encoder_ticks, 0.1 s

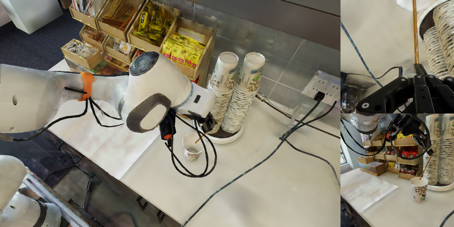R joints -72 -2 39 -124 -17 157 27, 554 -376 253, 40 -42 -82, 72 69 0, 1. Camera 170 -472 836, 47 32 -82, 57 -83 0
1229,2027,2487,642,1849,3829,2359,1

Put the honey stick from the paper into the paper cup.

1225,2069,2484,603,1721,3906,2470,0
